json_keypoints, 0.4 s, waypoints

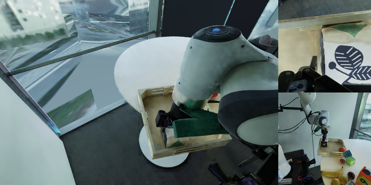R 450 205 61, 0 0 -100, 50 87 0, 87. Camera 322 446 498, 58 -39 -72, -55 -83 0
{"arm": {"points": [449.2, 205.2, 181.5, 422.8, 158.6, 61.4, 476.4, 251.6, 61.6]}}

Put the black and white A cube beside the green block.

{"arm": {"points": [452.5, 210.6, 174.2, 435.8, 181.5, 54.1, 469.1, 240.4, 54.3]}}
